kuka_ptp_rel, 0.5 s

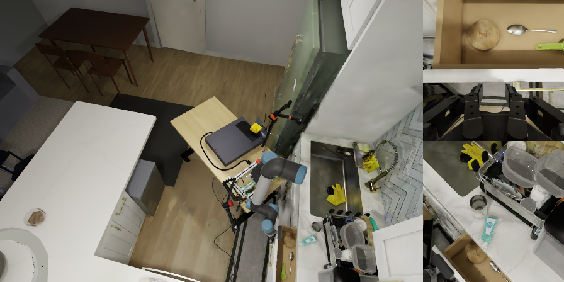R joints -241 -57 124 -153 -70 -100, 417 -306 -67, 27 22 -94, 62 -78 0, 36. Camera 380 -864 1732, -43 34 -84, 61 79 0

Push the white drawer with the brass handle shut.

PTP_REL {A1 1.01, A2 0.72, A3 -0.09, A4 -0.80, A5 2.12, A6 0.74}
GRIP(35.7)
